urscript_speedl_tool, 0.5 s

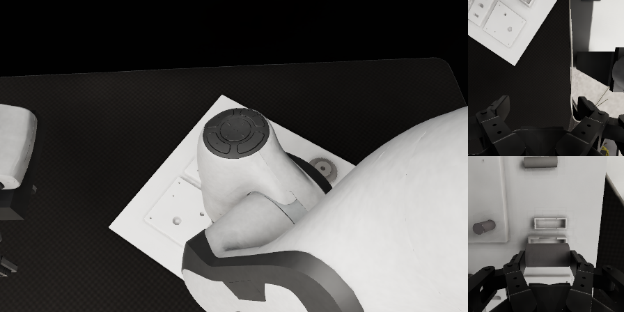R 4 688 238, 0 100 0, -55 0 -83, 55. L -243 449 167, 1 100 0, 2 0 -100, 85. Camera 771, 0 87 50, 100 0 0

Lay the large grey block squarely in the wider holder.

speedl(in_tool([0.001, 0.000, 0.001, 0.00, 0.00, 0.00]), a=5) # right
rq_move(211) # right
speedl(in_tool([0.000, 0.000, 0.000, 0.00, 0.00, 0.00]), a=5) # left
rq_move(0) # left
